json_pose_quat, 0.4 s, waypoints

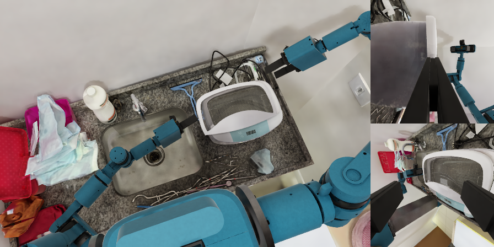R 415 -460 323, 4 77 -64, -3 -64 -77, 70. L 391 -171 162, 23 -97 6, -1 6 100, 0. Camera 58 -28 1241, 29 -9 -95, -31 -95 0
{"right": {"position": [0.415, -0.460, 0.323], "rotation": [0.423, -0.906, 0.025, -0.013], "gripper": 0.070}, "left": {"position": [0.391, -0.171, 0.162], "rotation": [0.724, 0.680, 0.078, 0.083], "gripper": 0.000}}

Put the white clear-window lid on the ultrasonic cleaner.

{"left": {"position": [0.390, -0.199, 0.163], "rotation": [0.725, 0.679, 0.080, 0.081]}}
